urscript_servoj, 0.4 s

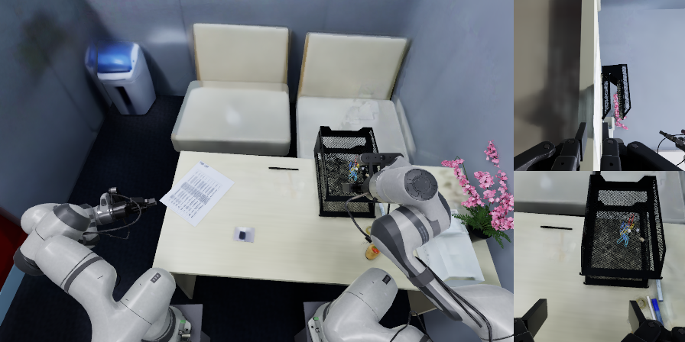R joints 42 -81 -35 -156 -48 105 29, 350 -364 403, 49 0 -87, -1 -100 0, 88. L joints 57 68 -16 -90 -52 89 63, 514 434 7, 28 -96 0, -1 0 100, 19. Camera -143 -1 1271, 54 -3 -84, -2 -100 2
servoj([0.7375, -1.4080, -0.6047, -2.7254, -0.8416, 1.8323, 0.5052]) # right
rq_move(0) # right
servoj([0.9944, 1.1786, -0.2770, -1.5792, -0.9150, 1.5547, 1.0935]) # left
rq_move(199) # left

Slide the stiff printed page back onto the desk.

servoj([0.9953, 1.1667, -0.2776, -1.5945, -0.9209, 1.5593, 1.0895]) # left
rq_move(255) # left
